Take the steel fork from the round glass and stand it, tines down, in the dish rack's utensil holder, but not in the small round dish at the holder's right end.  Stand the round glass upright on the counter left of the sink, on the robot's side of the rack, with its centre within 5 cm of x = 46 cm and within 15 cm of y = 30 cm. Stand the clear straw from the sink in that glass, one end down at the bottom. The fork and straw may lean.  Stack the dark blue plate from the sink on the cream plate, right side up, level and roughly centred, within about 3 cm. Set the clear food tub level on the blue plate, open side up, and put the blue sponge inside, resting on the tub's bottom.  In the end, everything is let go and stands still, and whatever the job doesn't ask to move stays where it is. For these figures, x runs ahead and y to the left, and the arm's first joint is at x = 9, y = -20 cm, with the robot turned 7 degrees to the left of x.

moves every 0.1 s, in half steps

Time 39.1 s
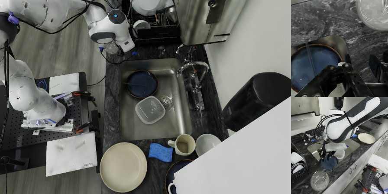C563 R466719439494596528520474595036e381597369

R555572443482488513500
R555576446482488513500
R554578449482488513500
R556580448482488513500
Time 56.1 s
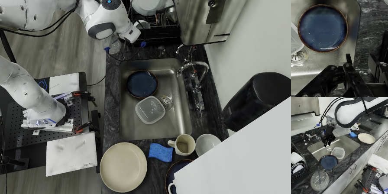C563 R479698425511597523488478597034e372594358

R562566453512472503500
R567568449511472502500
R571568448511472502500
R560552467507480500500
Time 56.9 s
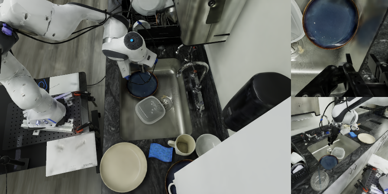C563 R492713409504593538464466587034e386598365

R557554462508478504500
R558558464509476506500
R564562459512472506500
R556554465509478506500
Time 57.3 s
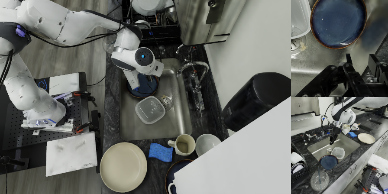C563 R498719402499590543454462580034e395602368

R559560465509478506500
R559566468509476506500
R560572467511472504500
R561588471511472504494
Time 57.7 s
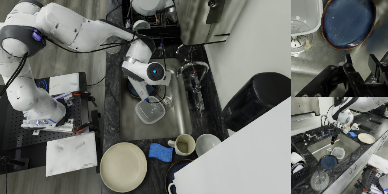C563 R505726394494588547445458572033e405608370

R559600478511470504494
R553600487508472504500
R547606502507474502500
R541608514507476502500
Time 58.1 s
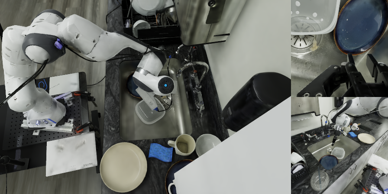C563 R510738390488587549436456563027e417617370

R534606522506478501500
R529584521504484502500
R524576519504486502500
R522566519504490502500
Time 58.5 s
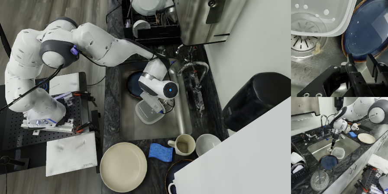C563 R513750392485586549430456556027e424626371

R519560518504490502500
R518556517504492502500
R515550516504494502500
R514544515504494502500
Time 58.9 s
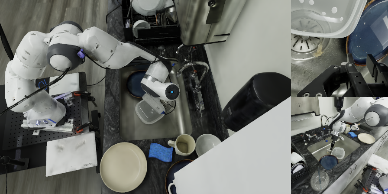C563 R514755393483586549428456553027e427630372

R512540513
R512538513
R512538513501496502500
R510538513
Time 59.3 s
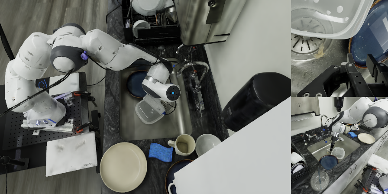C563 R515758394483586549426456551027e429632372

R510534513
R508530511
R509524508e515524494
R509522508e514520492
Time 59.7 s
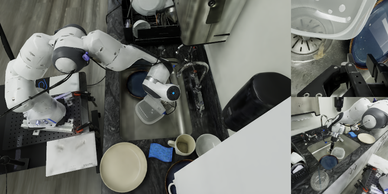C563 R515760395482585549426455550027e430634372

R508520507
R507520502
R504516499
R503510500
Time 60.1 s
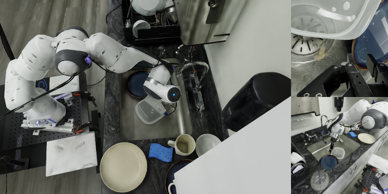C563 R516762395482585550426455550027e431636371

hold
hold
R498496497
R498496497
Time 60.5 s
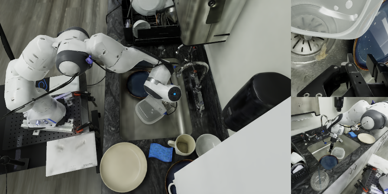C563 R516763395482585549426455550027e431636371

R496496498
R496496498
R496496501
R496496501
R496496501
R496496501
R493520518499494496500
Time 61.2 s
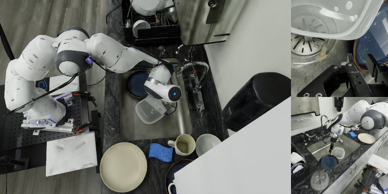C563 R516763395481585549426455551027e432637371

R494546535497488492500
R491558542496486491500
R487574542497486492500
R486582538495488494500
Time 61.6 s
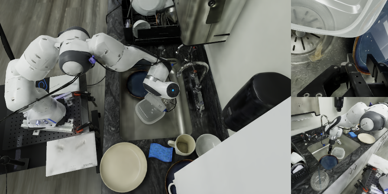C563 R515769401482586547423458548027e432639373

R489572528496492495500
R494558519498494497500
R501538512
R506524505
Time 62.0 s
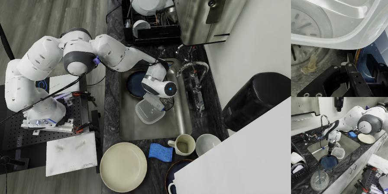C563 R512776404481587545422458547027e433642375

R511518504
R511516504
R511516504502498496472
R508516504502498496472
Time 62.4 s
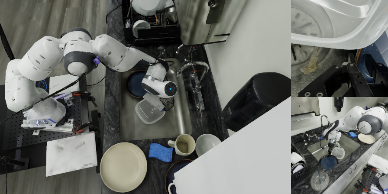C563 R513776404481587545422459547020e433642375

R508516504502498496476
R506514505502496496484
R506514505502496496484
R506514505502496496484
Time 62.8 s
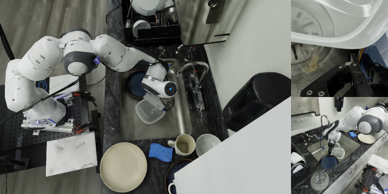C563 R513776404481587545422459547016e433642375

R506514505
R505514504
R502514503
R502512503
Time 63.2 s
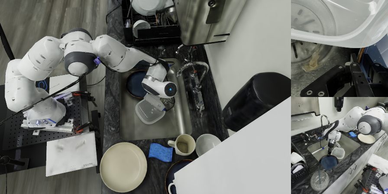C563 R513776405482587546421459545016e433643376

R500494497
R497476492
R492436486
R487398477
R483362460504508505490
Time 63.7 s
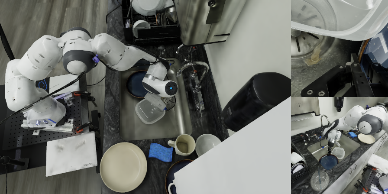C563 R515772404483587546420461545013e432640376

R473340445504514509486
R468370451504512509489
R463374435506520515492e451410449
R457376427510526520493
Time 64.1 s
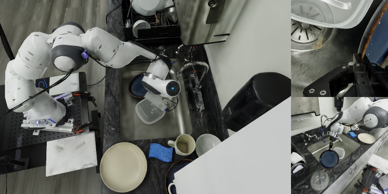C563 R516757397485586548423459549007e428631372

R455364414514532525493
R456382433511524522493
R458372431514526522493
R458366431515530524493
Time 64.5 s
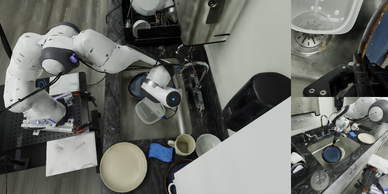C563 R516745385486583555433452556007e425625365

R458356424516534528493
R461378445514526522493
R461406469512518516493
R464436495507510512493
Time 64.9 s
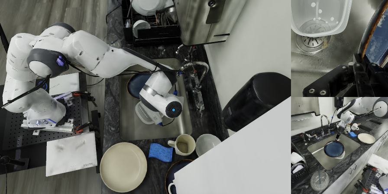C563 R515733375488579560442446560007e422621360

R464456512506506511493
R464462515506504511493
R465460514506504511493
R472460509503504508493
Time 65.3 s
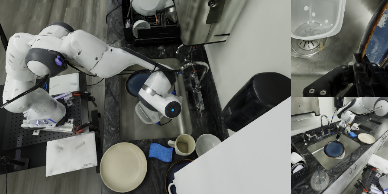C563 R513732376486578561445442560007e421620359

R482464503
R489474498
R493488498
R498502497
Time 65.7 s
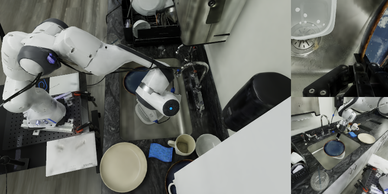C563 R510727377486577562446441560007e418617359

R500510497
R503512498
R508510497
R509508496
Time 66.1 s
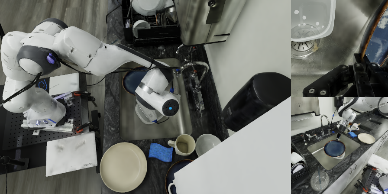C563 R509727377485577562446441560007e418617359

R510506497
R510506497
R510506497
R510506497
R510504497
R509502498
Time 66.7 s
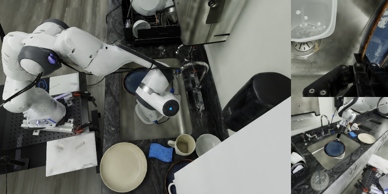C563 R510728376485577561446441561007e418617359

R507500500
hold
hold
hold
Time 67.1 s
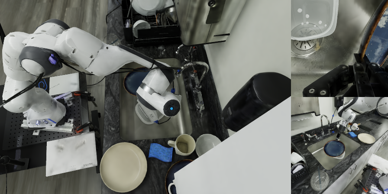C563 R511728376485578561446442561007e419617359

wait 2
R487496472503508500493
R478492444506516501493
R468488421507524502493
R468486434506522501493
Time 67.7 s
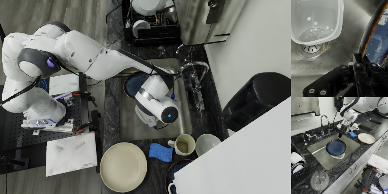C563 R510729368488578562450441564007e418617356

R460478437509524498493
R457472443512526499493
R454468437512530499493
R459472453509526498493
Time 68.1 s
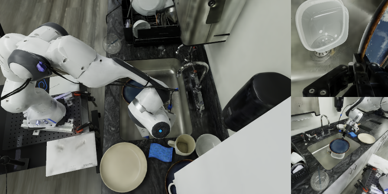C563 R506728356494576564458439568007e416615352

R459470449510526497493
R459470446510528497493
R457472437510530497493
R464474452509526496493
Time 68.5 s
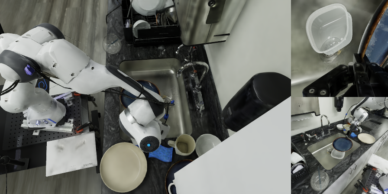C563 R502726345501575566466438571007e412612349

R463474448509526496493
R462472446509528496493
R459472436510530497493
R467474453508526497493
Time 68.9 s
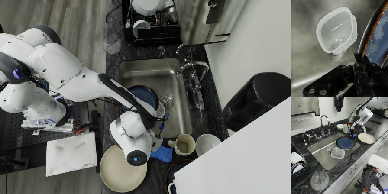C563 R498725334508574567475436573007e409610346

R466472448510528497493
R465470447510528497493
R463470438510532497493
R468472454510526497493
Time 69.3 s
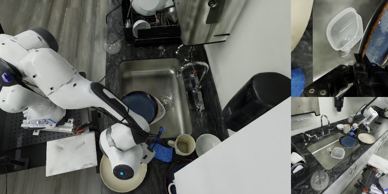C563 R494724323515573567483436575007e407609343

R465470451510528497493
R466468448513528498493
R464466439513532498493
R470466457513526498493
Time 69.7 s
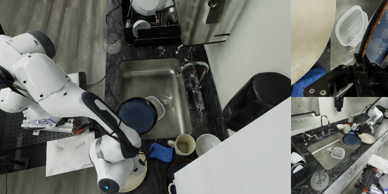C563 R490723312523572565491435575007e405608340

R466466455513528498493
R465466454514530499493
R462466443514534499493
R468468461512528499493
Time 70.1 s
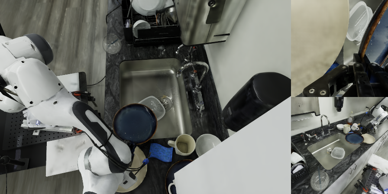C563 R485722301530571563500434575007e403608337

R466468458512530499493
R463468458512532499493
R459468449510536497493
R451472439509538496493
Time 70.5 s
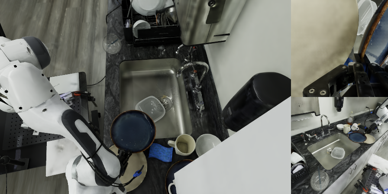C563 R480721291537571560510433573007e401607335

R448474434508542497493
R448476439506542495493e443474491
R448480439505544496493e441472495
R447482443502544496493
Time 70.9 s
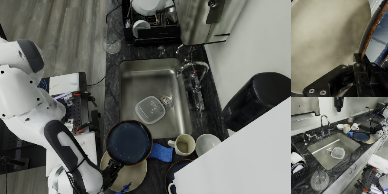C563 R471721279546571553523433570007e396606332

R449482446502544496493
R447484447502544496493
R446484445502546496493
R446486448501544494493
